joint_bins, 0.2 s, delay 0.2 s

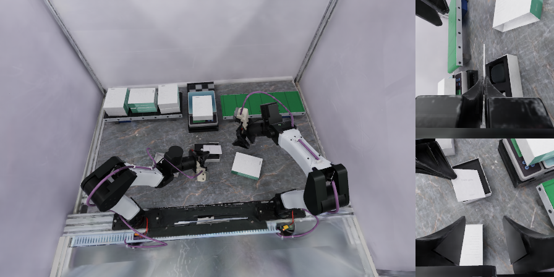R joints 12 76 54 -28 -45 -41, 289 -135 164, 29 79 -54, 94 -34 0, 62. L joints -45 89 24 46 25 67, 247 -9 96, 29 -91 -30, -58 8 -81, 1. Camera -175 2 968, 50 -2 -87, -6 -100 -2

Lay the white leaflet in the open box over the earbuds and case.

128 127 128 129 128 129 189 131 135 124 139 131 128 0
